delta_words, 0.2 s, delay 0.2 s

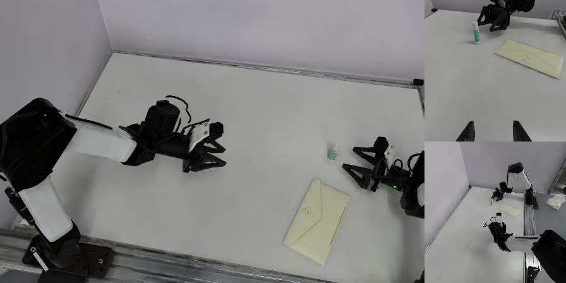R 387 810 538, -78 14 61, -62 0 -79, 64. L 17 735 496, 91 41 2, 2 1 -100, 38. Camera 863, 0 80 59, 100 0 0

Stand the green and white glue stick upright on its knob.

R left 28 down 9 away 21 tipaway 0 open 1 L down 1 tipaway 0 open 1
